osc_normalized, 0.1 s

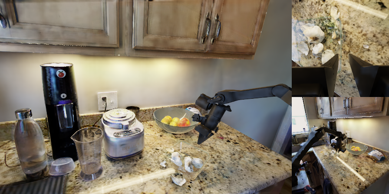R 473 217 92, 5 35 -94, 44 -85 -29, 21. Camera 20 698 502, 88 -36 -31, -36 -93 5

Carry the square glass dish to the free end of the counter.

[0.008, 0.016, -0.038, 0.000, 0.000, 0.000, 0.47]
